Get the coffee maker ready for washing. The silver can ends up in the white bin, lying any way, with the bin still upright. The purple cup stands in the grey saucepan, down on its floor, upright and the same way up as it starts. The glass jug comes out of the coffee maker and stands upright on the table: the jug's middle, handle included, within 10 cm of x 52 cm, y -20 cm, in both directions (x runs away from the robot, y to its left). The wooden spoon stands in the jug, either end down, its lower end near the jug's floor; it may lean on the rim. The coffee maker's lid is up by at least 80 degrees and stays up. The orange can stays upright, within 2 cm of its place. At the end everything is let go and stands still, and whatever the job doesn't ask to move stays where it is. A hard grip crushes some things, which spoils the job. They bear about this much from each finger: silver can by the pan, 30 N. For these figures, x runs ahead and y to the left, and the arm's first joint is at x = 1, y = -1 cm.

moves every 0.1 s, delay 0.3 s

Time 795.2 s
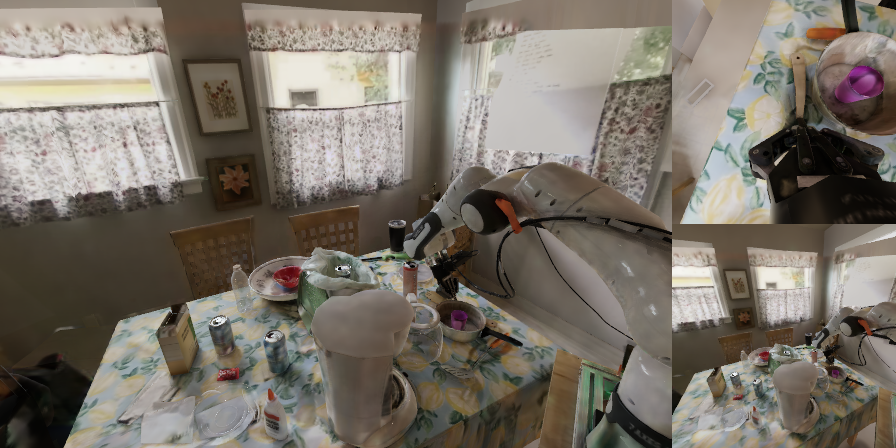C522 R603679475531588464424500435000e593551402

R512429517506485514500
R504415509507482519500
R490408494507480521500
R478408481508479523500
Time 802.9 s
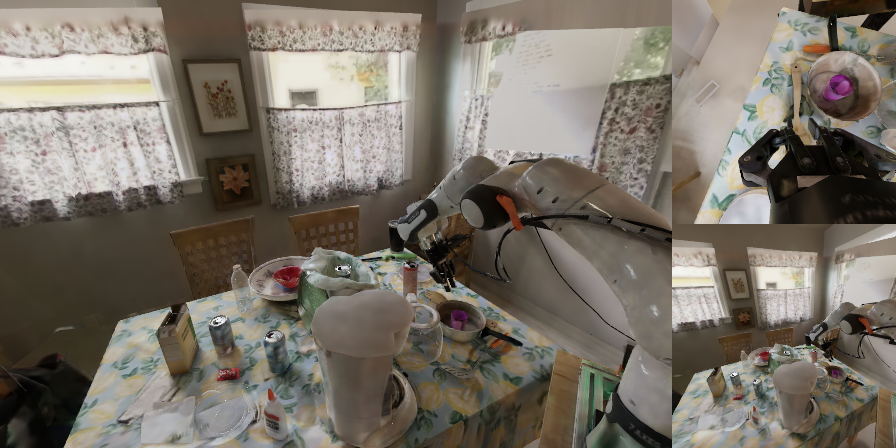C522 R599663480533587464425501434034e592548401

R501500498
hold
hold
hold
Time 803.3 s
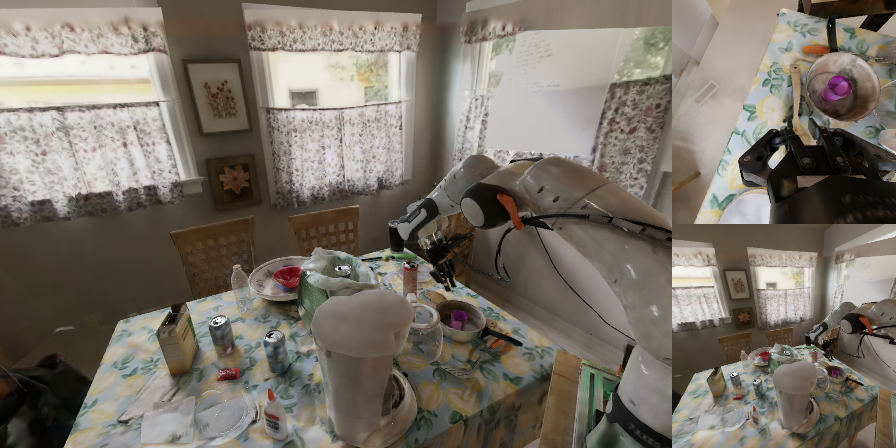C522 R599663479532587463425500434034e592547401

hold
R500504500
R501507500
R501508500
R501510500
R502512501
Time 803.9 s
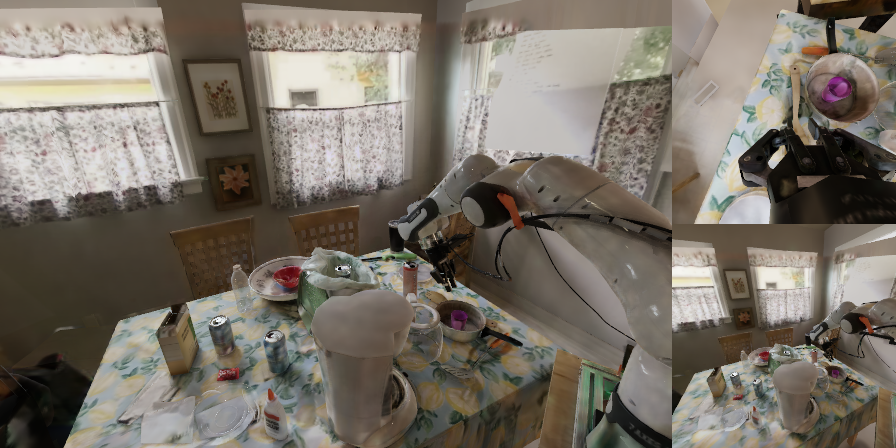C522 R599663479532587463425500434034e592547400

R502512501
R502513502
R502514502
R502514502
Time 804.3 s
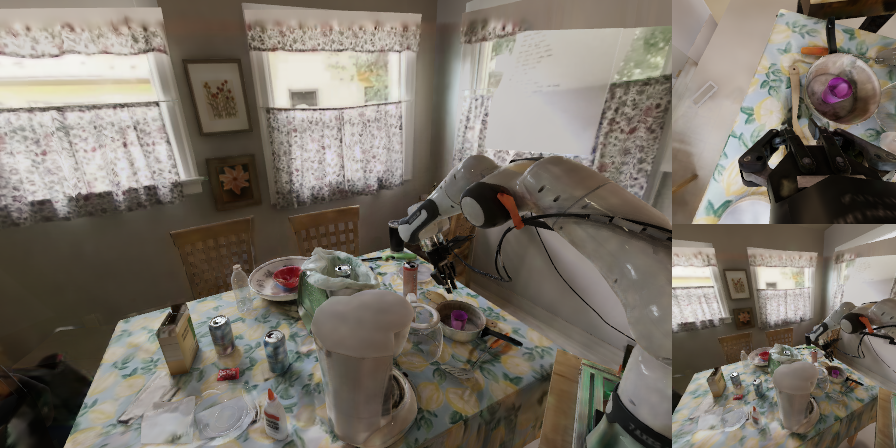C522 R600665478532587462425500434034e592547400

R503515503
R503516503
R503516504
R503517504
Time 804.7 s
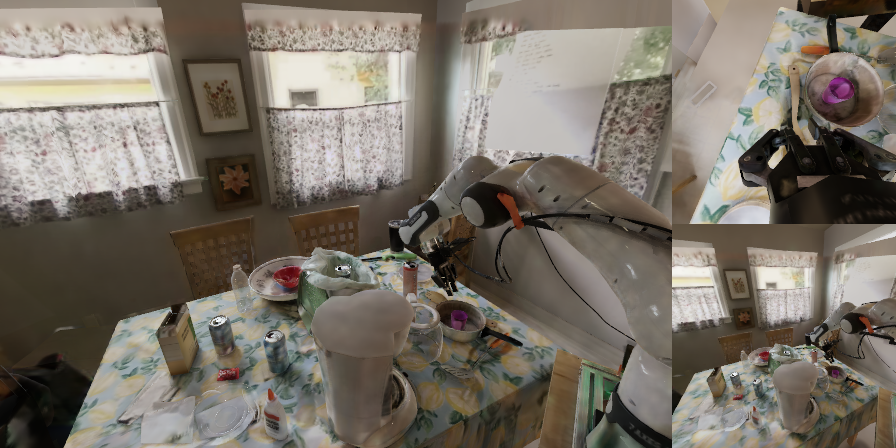C522 R600666477532587462425499434034e592547400

R503518504
R503517504
R503518504
R503518504
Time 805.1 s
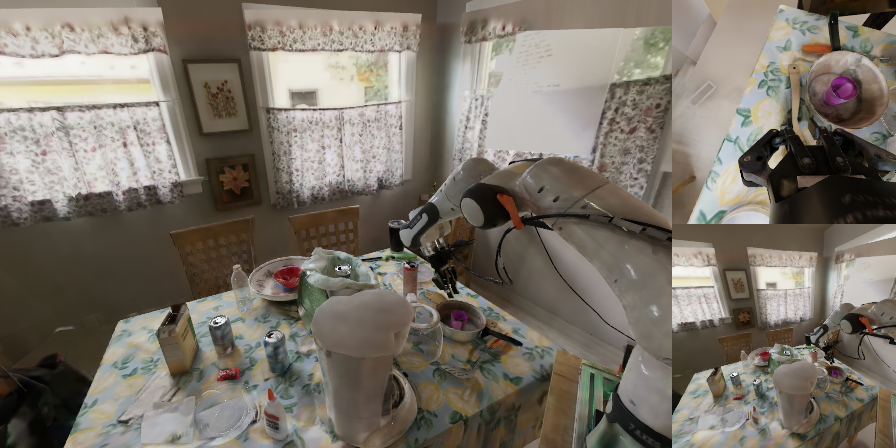C522 R600669476532587462425499434034e592547401

R503517504
R503517504
R503517503
R503517504
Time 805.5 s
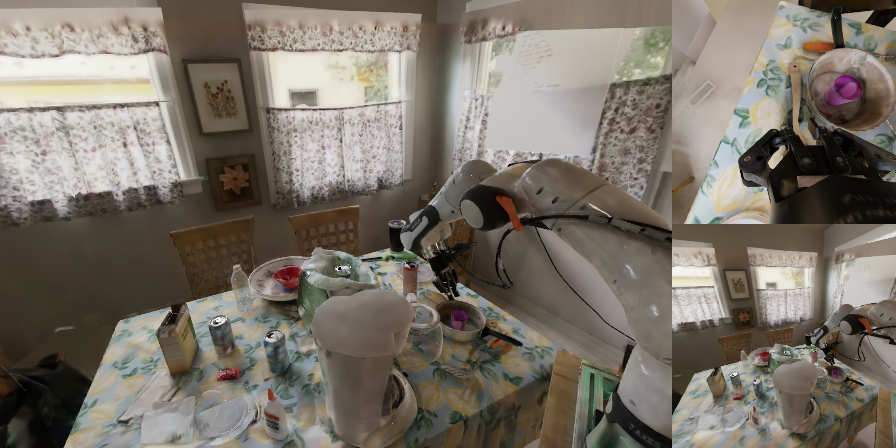C522 R601671475532587462425499434034e592549401

R503517503
R503518504
R503517504
R502516505
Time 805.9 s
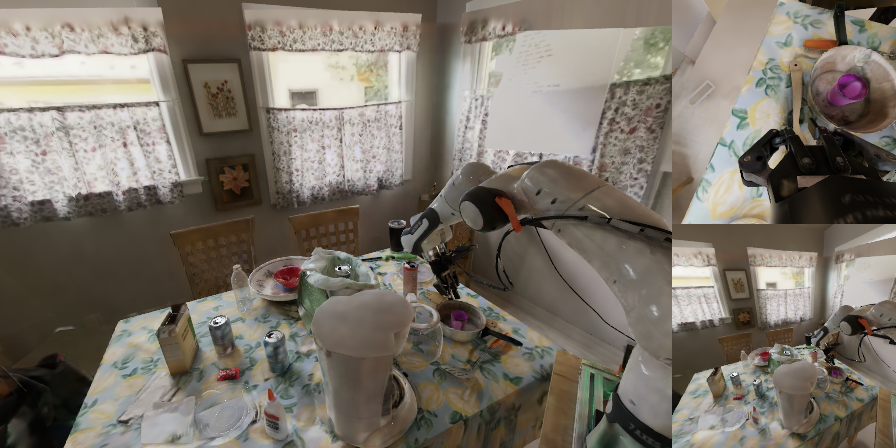C522 R602674475533587462425499434034e592549401

R501514505
R501513506
R501512506
R501512506
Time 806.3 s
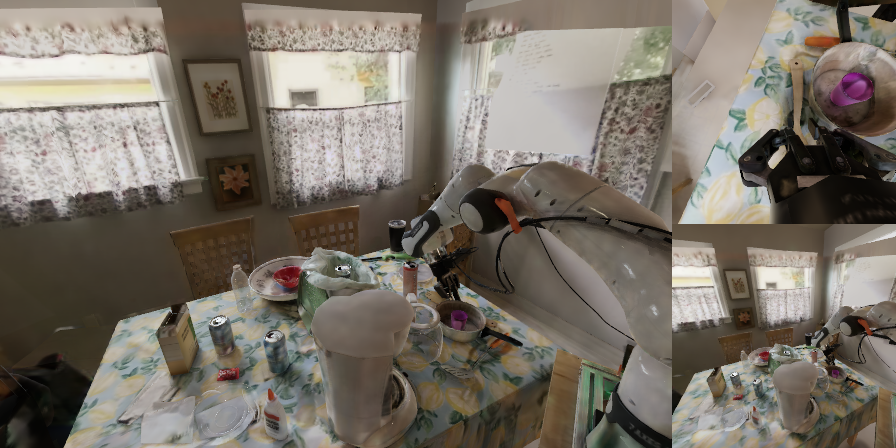C522 R602676474533587462425499434034e592550401

R501513506
R501513507
R501513507
R501513507
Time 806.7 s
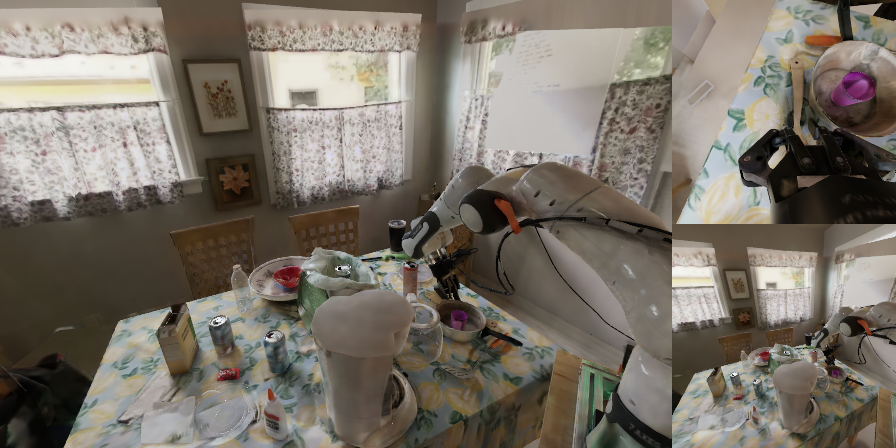C522 R602677474533587462425499434034e592551401

R500513507
R500513508
R500513508
R500513508
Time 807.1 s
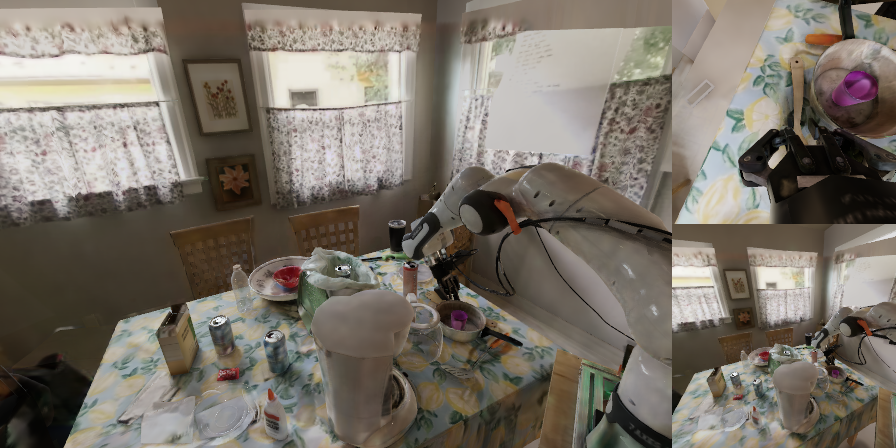C522 R602678474533587462425499434034e592551402

R500513508
R500514509
R500514509
R500513509
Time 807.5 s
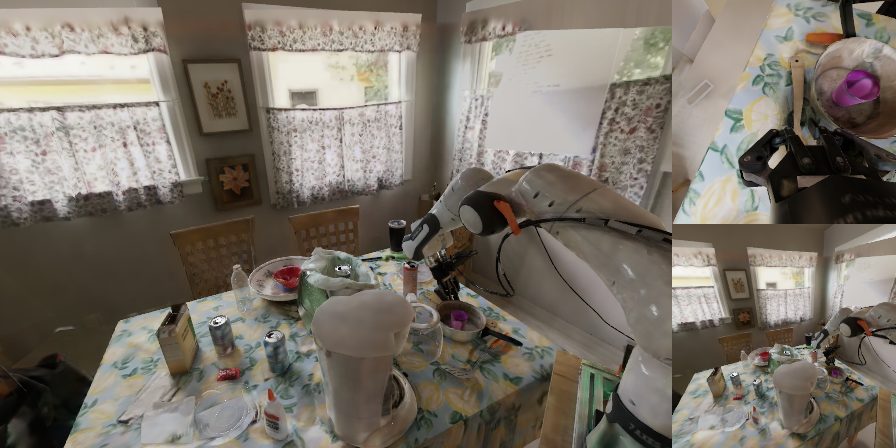C522 R602679473533587462425499434034e592552402

R500512510
R500510510503501500500
R500510510503501500500
R500510509
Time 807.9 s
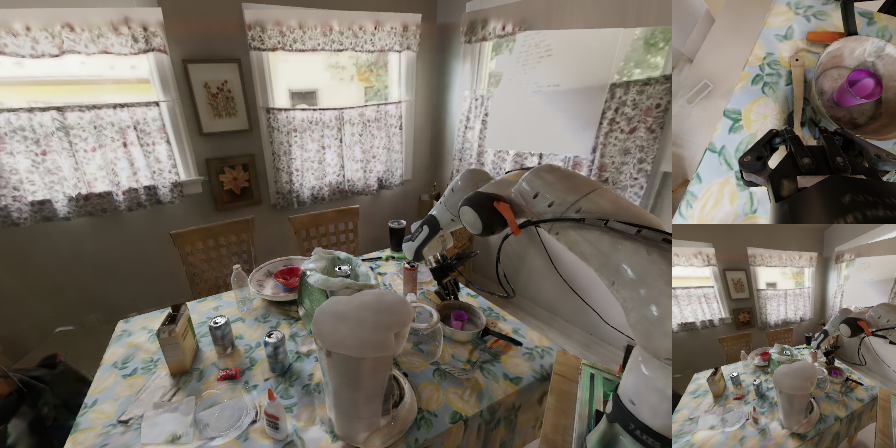C522 R602680473533587462425499433034e592552402

R500509508
R500500500500500500500
R500500500
hold
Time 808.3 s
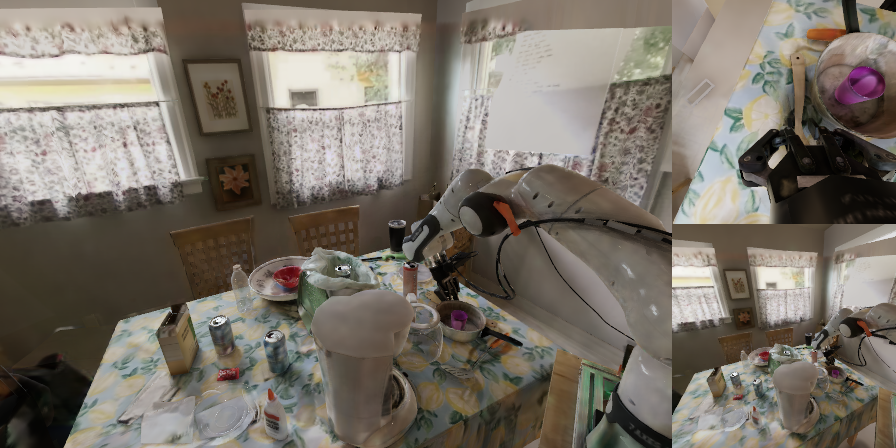C522 R602680474533587463425500434034e592553402

hold
R500500499500500500466
R500500499500500500466
R500500499500500500469
R499501498500500500478
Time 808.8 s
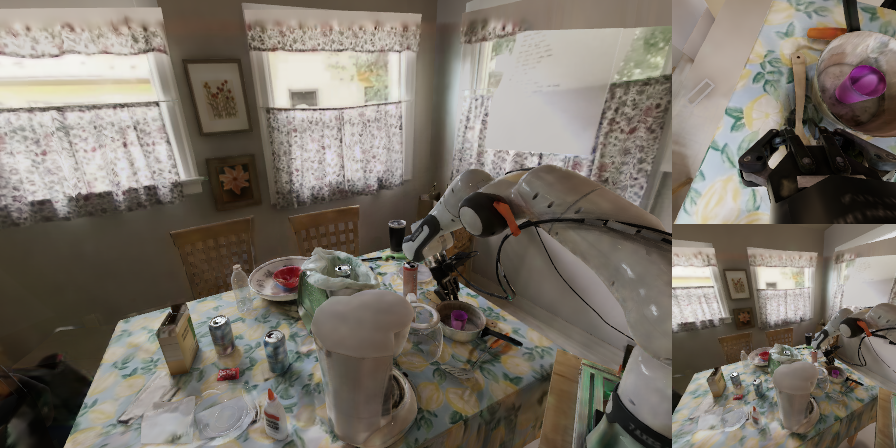C522 R602680474533587464425500434032e592553402

R499501498500500500478
R499501498500500500478
hold
hold
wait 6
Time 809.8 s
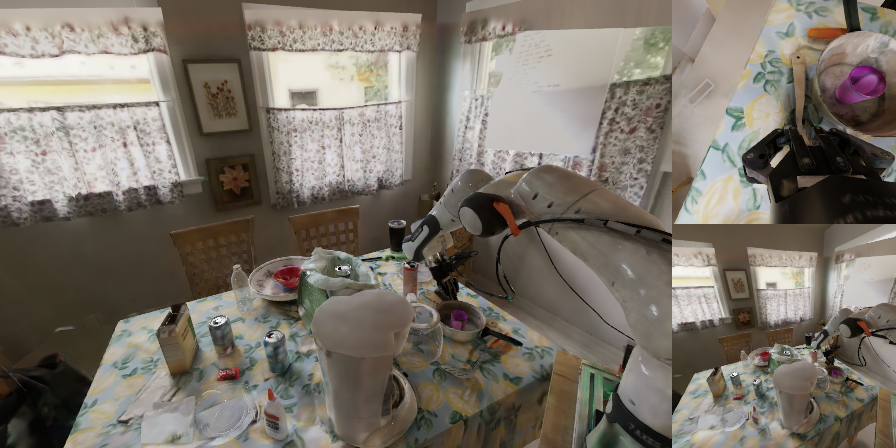C522 R602680474533587464425501434022e592553402

hold
R501498500
R502496500
R504491502
R507486504
R509478507
R511471509
R510464509
R509460508
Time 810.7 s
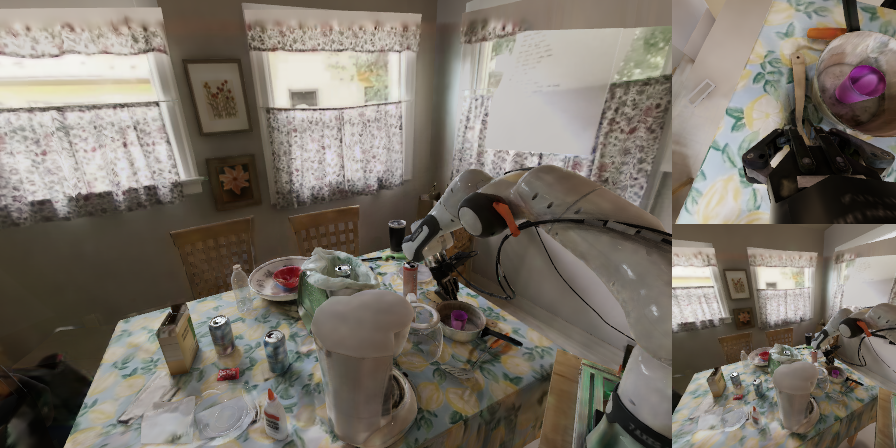C522 R603680475533587464425501434022e592552402

R507465504
R505472501497499501490
R505480498497499501490
R505484497497499501490
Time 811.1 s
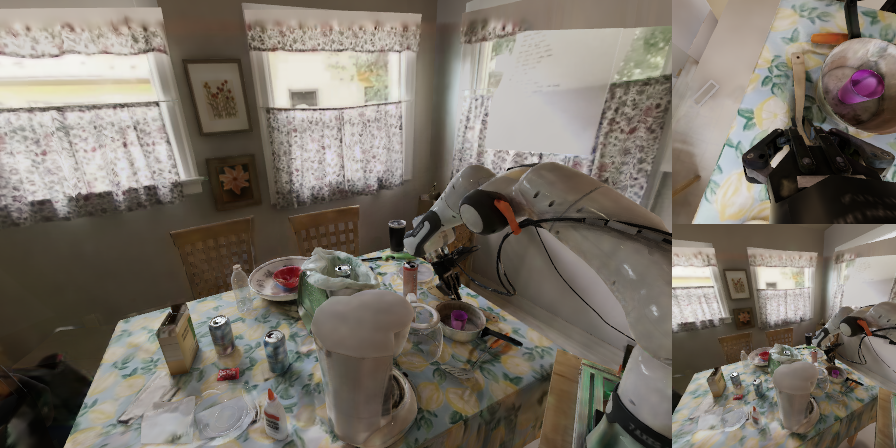C522 R605675477533588465424503435022e592551401

R505486498497499501490
R505485498
R504486500
R503489501
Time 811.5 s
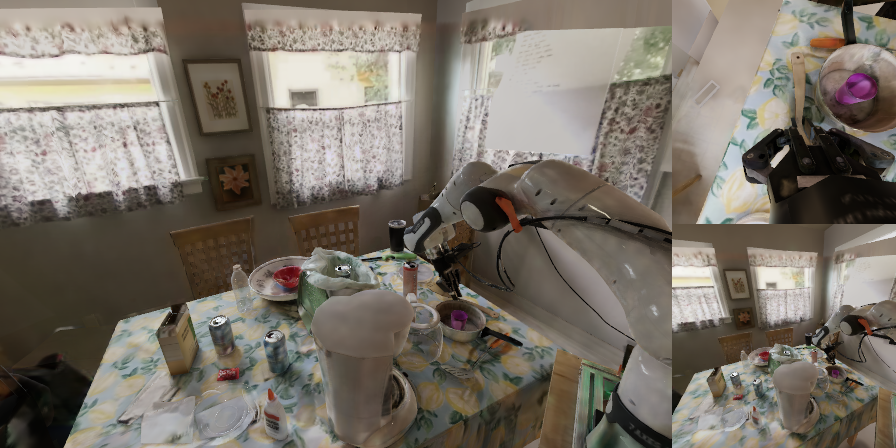C522 R605672478533588465424502435022e593549401

R501493501
hold
R499502499
R499504499
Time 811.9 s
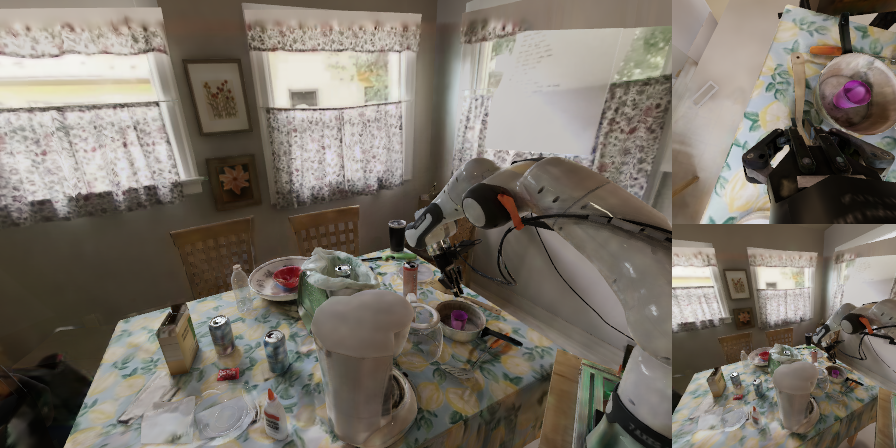C522 R606669478532587463425500434022e594547401

R500503499
R501503500
R502502501
R501502501
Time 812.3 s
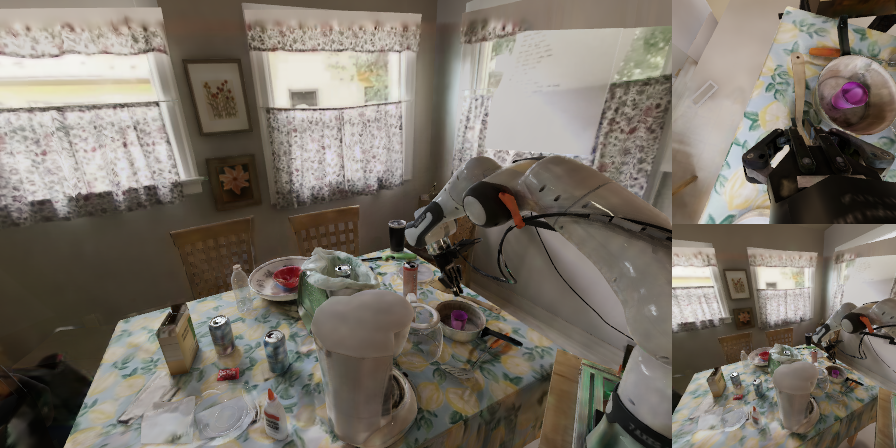C522 R606668477532587463425499434022e594547401

R501502502
R500502502
R500502502
R499502502
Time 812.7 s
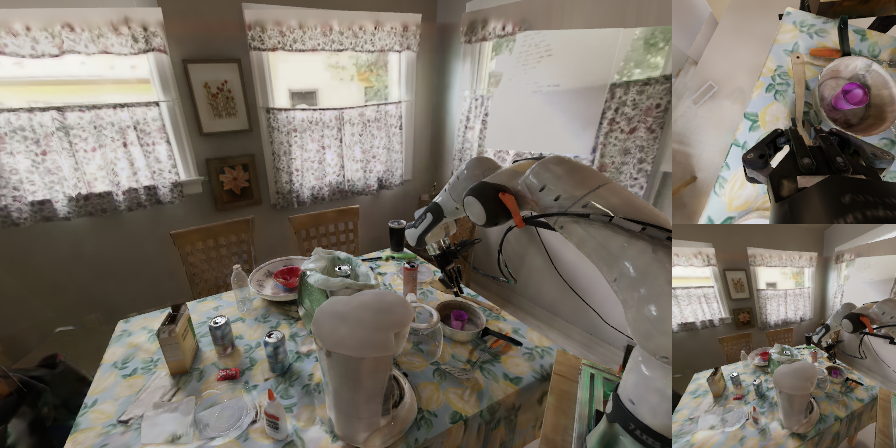C522 R606668477532587463425499434022e594547401

R499502502
R499502502
R500502502
R500501502
R500501502
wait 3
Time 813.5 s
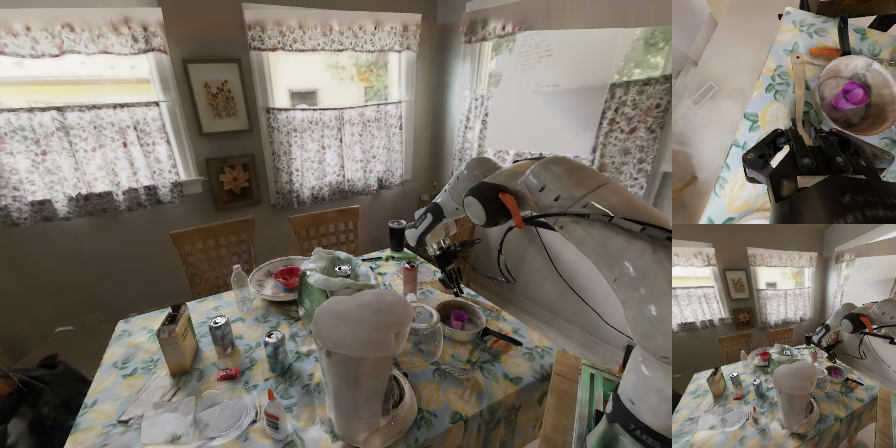C522 R606669477532587463425500434022e594547401

R499488500
R498476500501499500490
R496456497502498502490
R494437494503498504490
R491418486504496510490
R489406478505495514490
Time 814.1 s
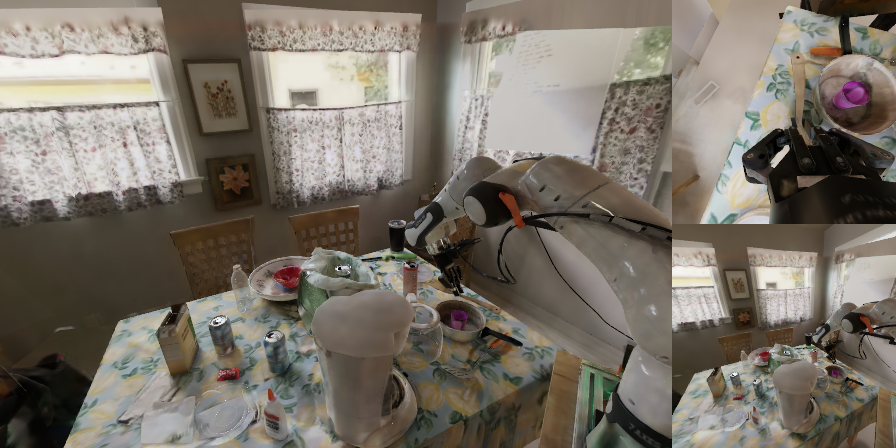C522 R606667478532587464425500434022e594545401

R485402470507491521490
R480403464509488526490
R472408458510485530490
R465412453511483532490
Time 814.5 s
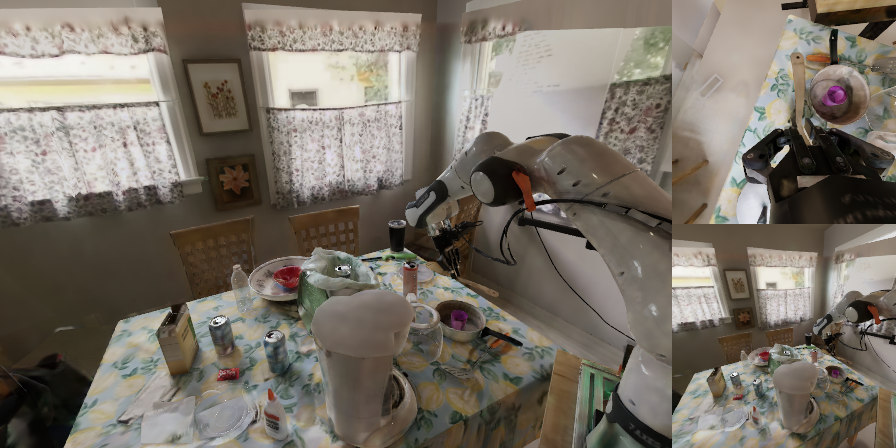C522 R603647481527592471427500432022e596531395

R458419450513481531490
R453423449514479530490
R445435444515477528490
R439446440516476527490
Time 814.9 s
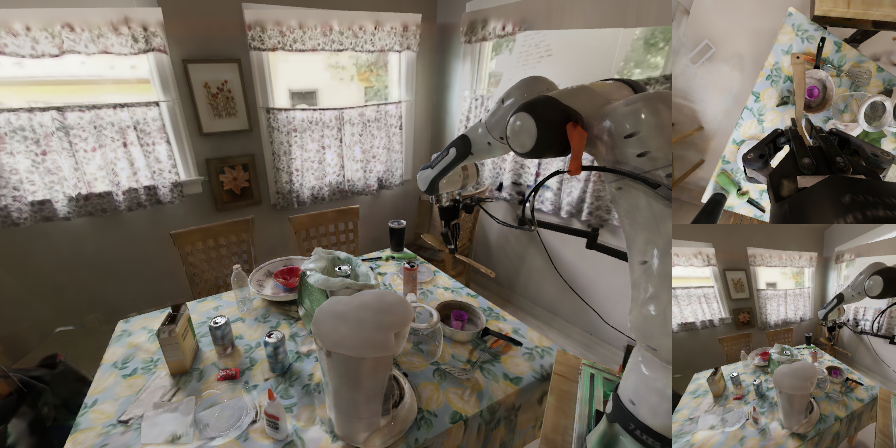C522 R595620477507598484438492422022e604508379

R435463434516476527490
R433476429515475527490
R434490426513476526490
R436498426512476526490
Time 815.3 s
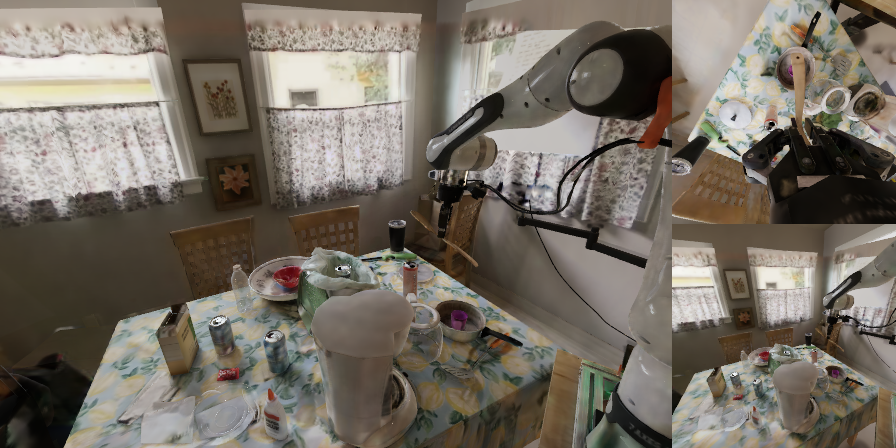C522 R578601466483599498458491410022e612494359

R440506429510477525490
R444510433509479524490
R454514442507482520490
R462516451506484518490
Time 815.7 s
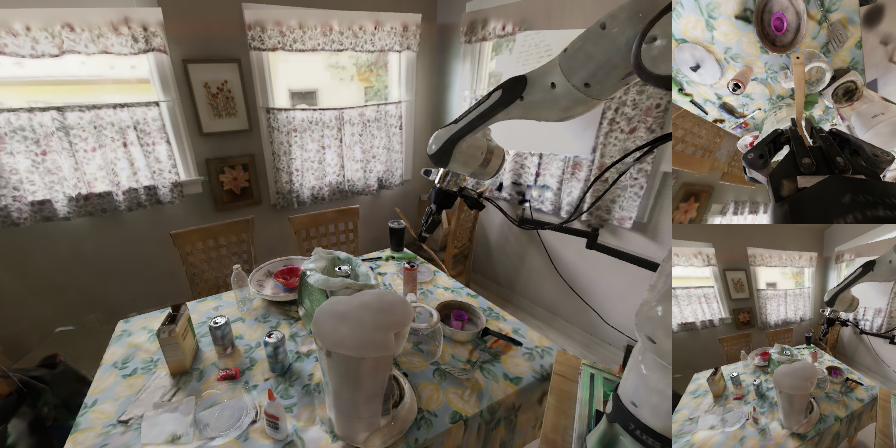C522 R557597448458591501483494402022e616489345

R476516465505489513490
R486516476504492510490
R494511487503495507490
R498506494503497505490
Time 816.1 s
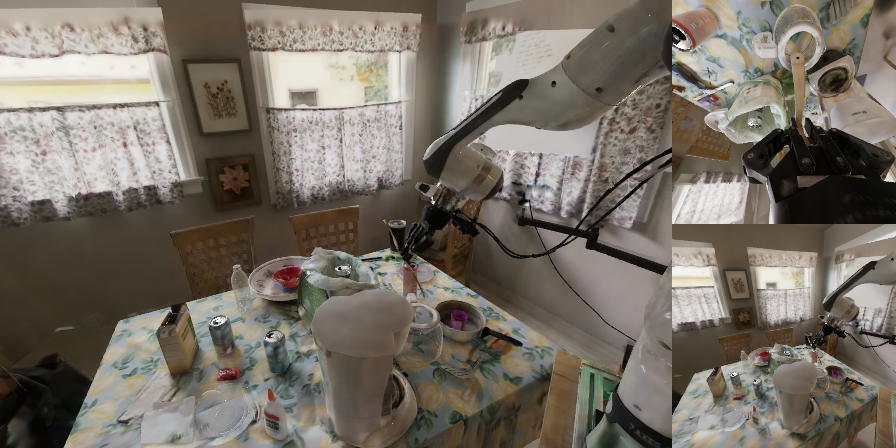C522 R542602432442581496502496400022e617488341

R499502497503499504490
R499500499502499503490
R499499499502499503490
R499499498502499503490
